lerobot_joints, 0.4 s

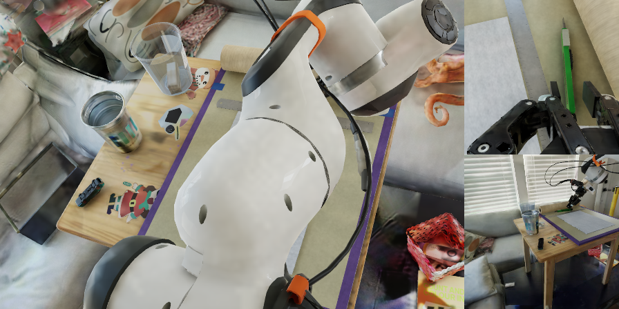R joints -12 26 -10 -90 48 113 78, 710 -105 48, 30 56 -77, 88 -48 -1, 31. Camera 151 -179 724, 51 26 -82, 13 -97 -22
{"j1.pos": -12.2, "j2.pos": 26.2, "j3.pos": -9.6, "j4.pos": -89.7, "j5.pos": 47.7, "j6.pos": 113.1, "j7.pos": 78.1, "grip.pos": 36}

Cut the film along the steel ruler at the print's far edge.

{"j1.pos": -12.3, "j2.pos": 27.9, "j3.pos": -8.9, "j4.pos": -88.8, "j5.pos": 47.7, "j6.pos": 113.8, "j7.pos": 77.1, "grip.pos": 35}
